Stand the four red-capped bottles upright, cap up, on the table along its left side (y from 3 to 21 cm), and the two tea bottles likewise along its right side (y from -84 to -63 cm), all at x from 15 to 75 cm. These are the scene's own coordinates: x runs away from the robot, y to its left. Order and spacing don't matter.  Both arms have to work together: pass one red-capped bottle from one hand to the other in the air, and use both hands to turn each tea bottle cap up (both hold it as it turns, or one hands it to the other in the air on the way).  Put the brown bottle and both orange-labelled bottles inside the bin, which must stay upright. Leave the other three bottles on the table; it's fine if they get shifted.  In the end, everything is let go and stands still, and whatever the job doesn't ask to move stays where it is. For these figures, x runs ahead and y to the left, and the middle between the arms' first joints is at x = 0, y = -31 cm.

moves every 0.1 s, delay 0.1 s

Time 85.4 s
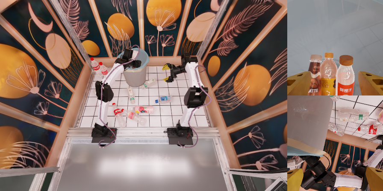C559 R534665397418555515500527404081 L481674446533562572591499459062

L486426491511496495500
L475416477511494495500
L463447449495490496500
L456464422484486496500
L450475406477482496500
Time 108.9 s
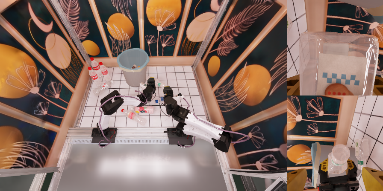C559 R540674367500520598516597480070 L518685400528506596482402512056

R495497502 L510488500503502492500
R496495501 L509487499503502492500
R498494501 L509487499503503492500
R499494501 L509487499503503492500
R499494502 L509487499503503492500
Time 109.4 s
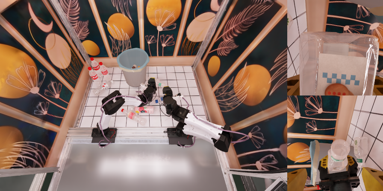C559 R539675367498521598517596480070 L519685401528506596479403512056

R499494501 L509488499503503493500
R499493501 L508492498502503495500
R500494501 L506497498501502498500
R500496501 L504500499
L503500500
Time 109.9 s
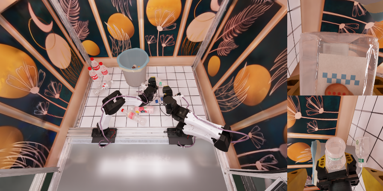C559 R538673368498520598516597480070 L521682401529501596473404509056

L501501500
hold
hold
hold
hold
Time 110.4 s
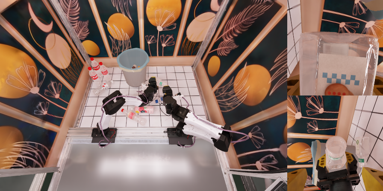C559 R538673368498520598516597480070 L521682401530501596473404510056

R495504506500497502500
R490510513499494503500
R486506530502490508500
R483501543505487513500
R487494547507491510500
R489486543508494506500
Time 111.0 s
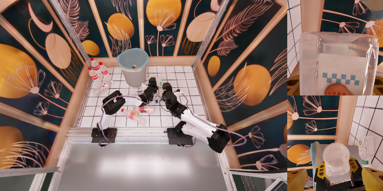C559 R538676378495521598510597479070 L521682401530501595473404510056

R492488527506497502500
R497488516505499501500
R501494504503500501495
R502505498500500500495
R502505497499500500490
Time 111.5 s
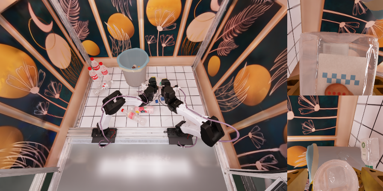C559 R537678387494522597510597478066 L521682401530501595473404510056

R502505497499500500490
R502505497500500500490
R502505497500500500490
R502505497499500500490
R502506497499500500490
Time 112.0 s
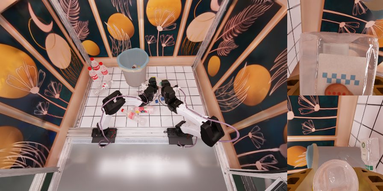C559 R537678387494522597510597478047 L521682401530501595473404510056

R501504498500500500490
R501504498500500500490
R501501499500500501490
R501501499500500501490
R500501500500500500495
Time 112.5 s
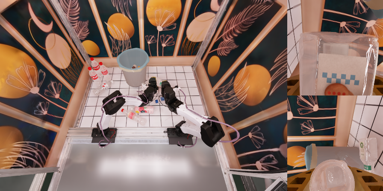C559 R537679387494523597510597478040 L522683400530502595474404510056

R500501500500500500495
R500500500500500500495
R500500500500500500505 L500499500501500499523
L500499500501500499523
L500499500500500499514
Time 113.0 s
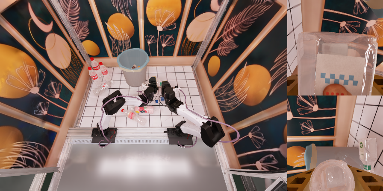C559 R537680386494523597510597478040 L522683400530502595474404510070

R499497501
R499497501
R499497501
R499497501
R499497501
R499497501 L492482488503499496500
R499497501 L485465477505498493500
R503499505499498493500 L478481461503499506500
R506501509497496485500 L476493449502500518500
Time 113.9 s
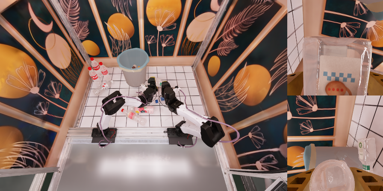C559 R537680386494523597511597477040 L520683398530502595474404510078

R517505518494493472500 L486498465504505533500
R526510525491489461500 L498503489505509546500
R535514530488488456500 L503502506506510550500
R537516531487487454500 L504501510506512551500
R537515532485485455500 L504498511506513549500
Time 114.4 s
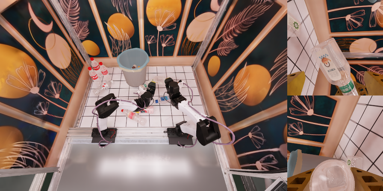C559 R550681395501532595541586471040 L517686388535511593515401506078

R539514532484484456500 L503497510506514548500
R542514533483483458500 L502506511504516549500
R543515533482483459500 L502516511503517550500
R545517534480481460500 L501522511501518551500
R546518534478480462500 L501529510500520552500
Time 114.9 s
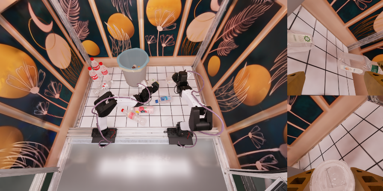C559 R570684410511547587579549463040 L518691393539527588565424495078

R549520533475477463500 L500528510500521550500
R551523532473475465500 L499528510500523550500
R547525534478478471500 L497527509499524549500
R542528535483482478500 L497524509499526547500
R523530522492489488500 L497524508498527546500
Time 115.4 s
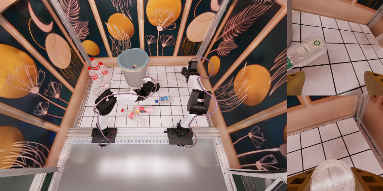C559 R594687426518562576596505473040 L518697398540546580591467474078

R508528512499495495500 L495527507497529545500
R499516503501498499500 L495527506496530544500
R499506502 L494527505495532543500
R500497502502500500500 L493525504495533541500
R499495501502500501500 L492525503494535540500
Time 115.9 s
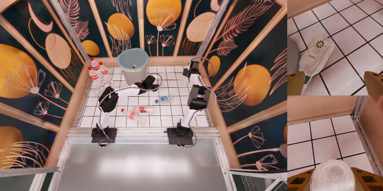C559 R598694429518565574597498477040 L518702404537564568583510445078

R498496501 L491526500491537538500
R499496501 L490527498489539537500
R499495501 L496516506494525525500
R499496501 L501505514501512513500
R498496501 L501502509501504506500
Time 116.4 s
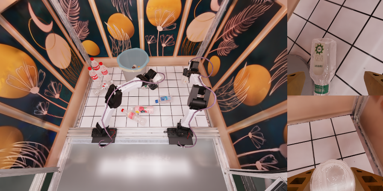C559 R598694429518565574597498477040 L519706411533578554550534420078

R498496501 L500502505500502504500
R499496501 L498502502499501503500
R499496501 L496504500499501503500
R499496501 L496505499498501504500
R499496501 L496505499498501504500
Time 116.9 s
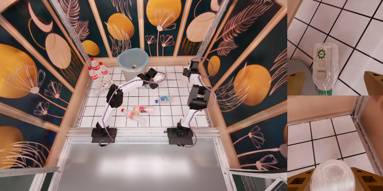C559 R598694429518565574597499477040 L520705412534577554549535420078

R500496501 L496504500498500503500
R500496501 L496504500
R500497500 L497502500
R500497500 L498500501
R500498500
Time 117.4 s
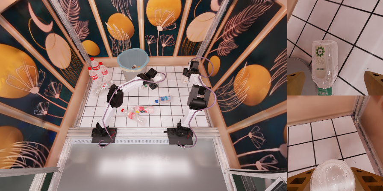C559 R598694429518564574597499477040 L519706411532579553547535419078

hold
hold
hold
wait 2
R501513499498501500500 L503497510504500497500
R502525499496501500500 L505494519506500495500
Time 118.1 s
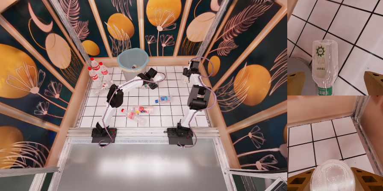C559 R598693430518564575597499477040 L519706411532579553547535419078

R502529501498501499500 L505503527506502495500
R502530503500501499500 L506512532506504496500
R502529503 L508518533505505496500
R503526503 L512520531504506495500
R503527502496501500500 L515523525502504496500
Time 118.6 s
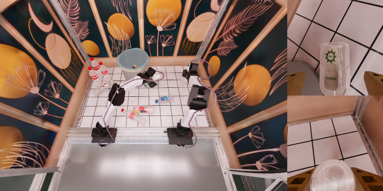C559 R598697429518562576597499477040 L517713421531577555547537420078

R503529500494501500500 L516526521500503497500
R502530498493501500500 L515523516499502498500
R502529498493501500500 L512522511498502499500
R501521499494501501500 L509507508500501498500
R501512500496501501500 L508493507503500496500
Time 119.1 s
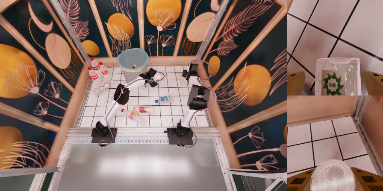C559 R598697429518561577597499477040 L521724430532577555547538420078

R501512500496501501500 L505499500500502498495
R501513500496501501500 L502510494497502501495
R501513500496501501500 L503510494497503501490
R501513500496501500500 L503509494497502500490
R501513500496500500500 L503507495498502500490
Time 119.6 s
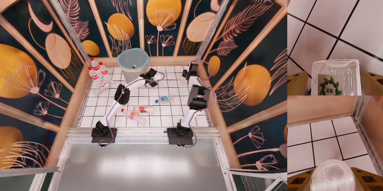C559 R598697429518561577597500477040 L521725430532577555547538420067

R502513500496501500500 L504504495498502499490
R502512500496501500500 L504504495498502499490
R501512500496500500500 L503504495498502499490
R501511500496500500500 L503503496498502499490
R501507500497500500500 L503504496498502499495
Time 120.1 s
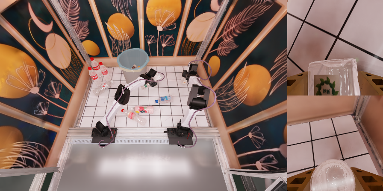C559 R598699429518562576597500477040 L521726430532578555547537420061

R500503500 L503504496498502500495
L502503496498501500495
L502503496499501500505
L501503497
L501503498
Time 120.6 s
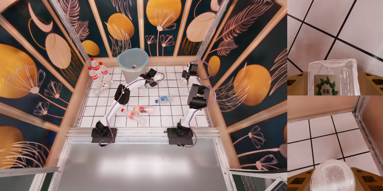C559 R598700429518564575597500477040 L521726430533578554546537419061

L500503498
L500503498
L500503498
L499503499
L499503499
L499503499
L499503499
L499503499
R501499500500500500540 L502458499506499494500
R501499500500500500540 L505413499514499489500
R500500500500500500533 L495419479505496489500
R499501499499500500510 L488425463499493490500
R498490491499500500505 L501412461493484479500
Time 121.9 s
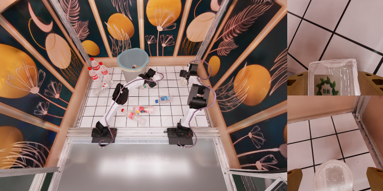C559 R598700430518564575597500477085 L518722425533579552547534418061

R498479484 L515401466488476469500
R493473467494500502500 L524400475486472464500
R487465453490499503500 L522401479485470463500
R479451456499492497500 L511405481485470464500
R472446463509486491500 L501408481484470465500
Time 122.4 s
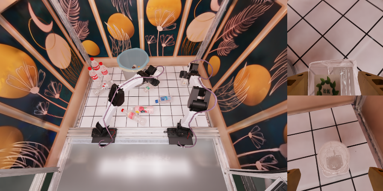C559 R596693420517570570598499478087 L524702413543579544574497433061

R460448465521477483500 L488413480483471466500
R449455463528471477500 L479416480482471467500
R443457460533469476495 L476420476480472468500
R441451461537469477495 L476424476479473469500
R440451456538469481495 L479419479479473469500
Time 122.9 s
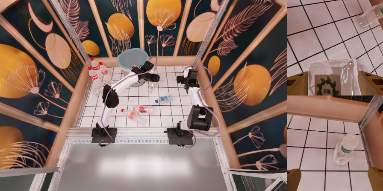C559 R581682405509551585598480502084 L520686404553576538583460462061

R438455450537470483500 L482413480479473468500
R444461446535475486500 L484415480478473469500
R449466443533479488500 L485416479477473470500
R454466445533484492495 L486419479476474472500
R456466447533487495495 L487422478475475473500
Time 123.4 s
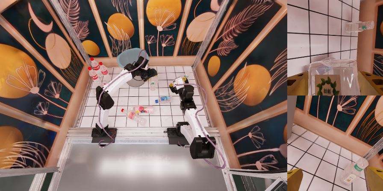C559 R559671384485516598588456520080 L516671397563572531574433506061

R459461450534491499493 L489432485482480479500
R464457451535495503500 L489443491490485484500
R465454451535497509495 L488443495502491489500
R464455452534498512500 L486445497510496492500
R466468463523495511500 L494468504510498496500
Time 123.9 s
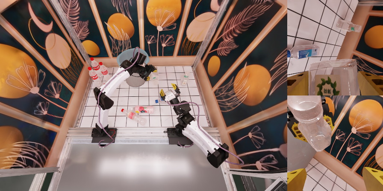C559 R534658362461478589581446522071 L516661394568569527560428534060

R470480476512492508500 L501491511507499500500
R491486490506497507500 L501490511507499499500
R502488494505499507500 L501489511507499499500
R506488494504500507500 L500485510507499499500
R506490495503499506500 L499481508508499498500
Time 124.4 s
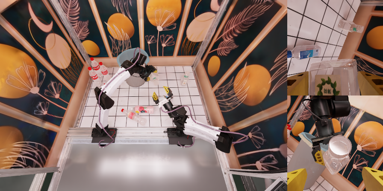C559 R522654356454467582580445523071 L516663394567570526561429535060

R504493495503499505500 L498479508508499498500
R504493496503499505500 L498477507508499497500
R504494496502499504500 L498477507508498497500
R503498497501499503500 L497483506506498498500
R501502498 L497488505505498499500
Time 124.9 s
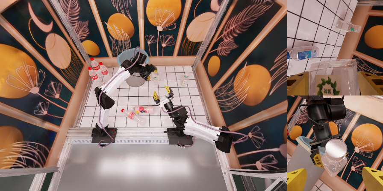C559 R523652355455463581582447522071 L517661395568568527560427533060

R499505499 L498490504504498499500
R499504499 L498491503503499499500
L499492502
L500493501
R499502501 L500496500
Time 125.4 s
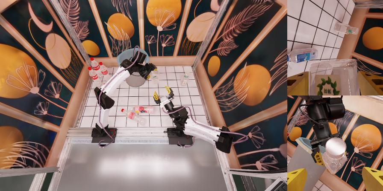C559 R524651355455462581583448521071 L516659396568567530560426531060

R499502501
hold
hold
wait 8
R492497504497497497500
R485492508495494494500
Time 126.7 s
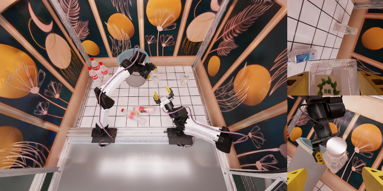C559 R524652355455462581583449522071 L516659397568567530559426531060

R478486523491494491500
R475479534488494489500
R477468534496496496500
R481461527504496503500
R487469516506496505500
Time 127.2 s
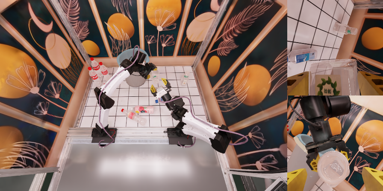C559 R518646367453474584579445527071 L516659397568567530559426531060

R494469508507498506500
R501482501505500503495
R504492498504502501495
R504495498503502500490
R504494498503502500490
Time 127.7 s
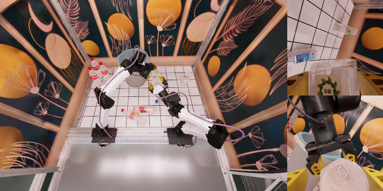C559 R514647372452477584577444529065 L516659397568567530559426531060

R504493498503502500490
R504492498503502500490
R503493498503501500490
R502494498503501500490
R501495497502500500490
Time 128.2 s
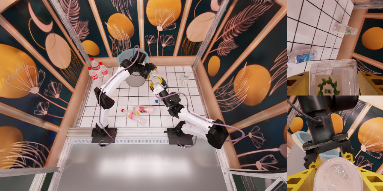C559 R515647372454476585578444527046 L516659397568567531560426530060

R501495498502500500490
R500496498501499500490
R500497498501499500490
R500497498501499500495
R500497498501499500495
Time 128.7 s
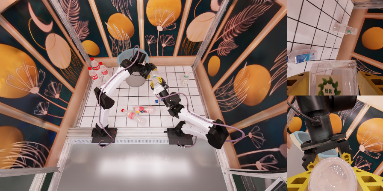C559 R516647372454475585578443525038 L516659397568567531560426530059

R499497498501499500495
R499498498501499500505
R499498499
L500502500
hold
L500502500
L500502500
L500502500
L500502500
L500502500
L500502500
L500502500
L500502500
L500502500500500500519
L500502500500500500519
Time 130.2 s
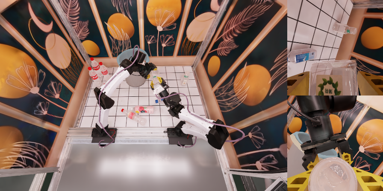C559 R516646371453475585578442526038 L516658396568566531559425530066

L500502500500500500512
R502500502 L500502500
R503500502
R503500502
R503500502
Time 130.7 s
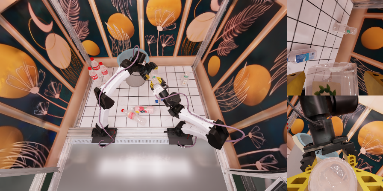C559 R515646371452474584577442527038 L516659396568566530559425530077

R503500502
R502500502 L488479491502500498500
R502500501 L476458482505501497500
R507509505493501500500 L459465473499499501500
R512517508487501498500 L445483467491497507500
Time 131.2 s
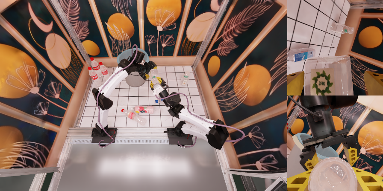C559 R515646371452474584577442526038 L513653394570564533557423529077

R532535515475505498500 L440521469484489513496
R549547522466509498500 L442557472478482518500
R559551525463512501500 L444575467475480520493
R559555525461512504500 L444569466477480519500
R557557525462513508500 L442564462478481519494
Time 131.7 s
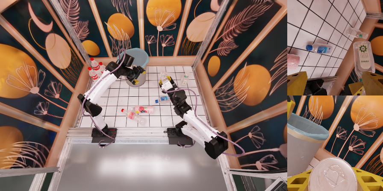C559 R535653379469494595583451525038 L492659382556577532560436548071

R558556524463515511500 L441562459479481520500
R558551525465517515500 L440563458479481521494
R559547526467519517500 L439565458478481522500
R561548526468522520500 L439564457479482523494
R562547524470524522500 L438562456480482523500
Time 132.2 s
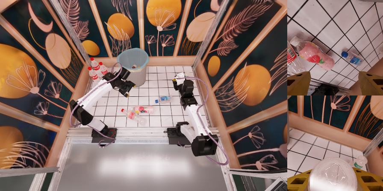C559 R565668390497529596595471511038 L472681367532592522559462572062

R564547521471528524500 L438561456481483524494
R566545519472531525500 L439559457482483524500
R561544521478529524500 L449548464485486520500
R556543522484528521500 L460536471488490516500
R531542511490515512500 L478519480490496510500
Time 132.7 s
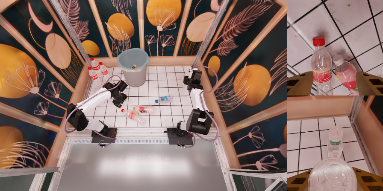C559 R593683402519558579598496479038 L453702354508599510550488586056

R510538502493505503500 L492509485489501506500
R500523497496500500500 L496504489490502505500
R499516497 L496504489490502505500
R501510499 L496504489490502504500
R501510499 L495504489491502504500
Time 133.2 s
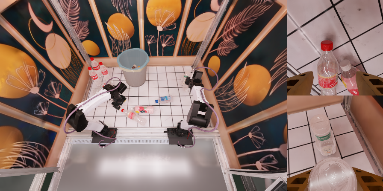C559 R598691403522564574596501471038 L451705352506600508549490587056

R501511498 L495504489491502505500
R501511498 L495504489491502505500
R501510498 L495503489491502505500
R501508498 L495501490493501504500
R501507499 L495500491495501503500
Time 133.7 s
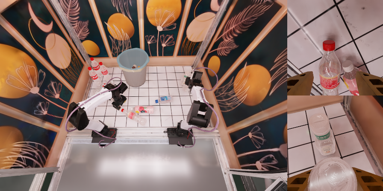C559 R598692403522564574596500471038 L451706351503600503550496587056

R501505499 L496500493497500502500
R500503500 L497500496
hold
hold
hold
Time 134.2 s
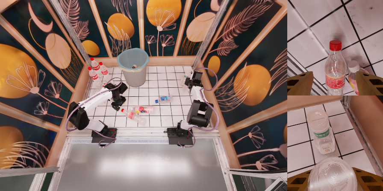C559 R598694403522565573596500471038 L449705349501600500550500586056

hold
R500502502501499500500 L501510504
R499504503 L501520506502500500500
R499509505503499500500 L504538512504500499500
R499513506504499500500 L506554516507500497500
R500512504504499500500 L506559516507500497500
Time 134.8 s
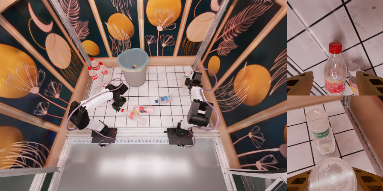C559 R598696403522564573596499471038 L449711349501600499550500586056

R499509504503499500500 L506556516507500497500
R499505503502499501500 L505546513507500497500
R498505501 L503539509505500498500
R498500501 L499528504503500500500
R497495501 L496521500501500501500
